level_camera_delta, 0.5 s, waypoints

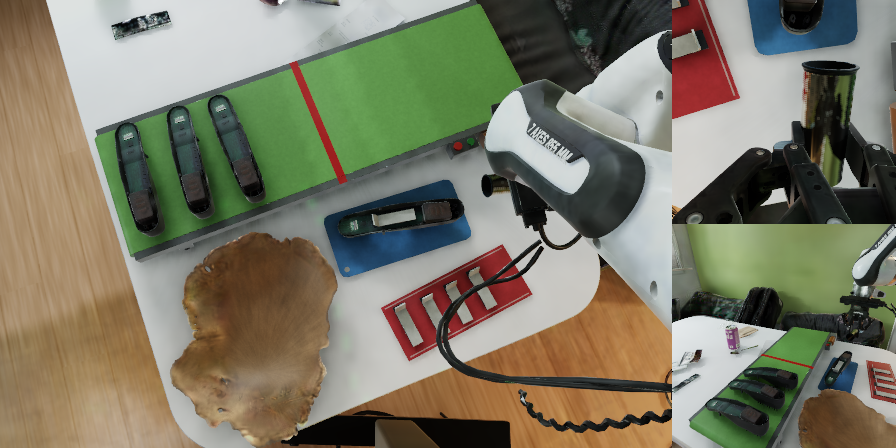R 290 742 251, -10 100 0, -16 -1 99, 33. Camera 854, 1 97 24, 100 -1 0

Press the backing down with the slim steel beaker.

R541567511500501489467
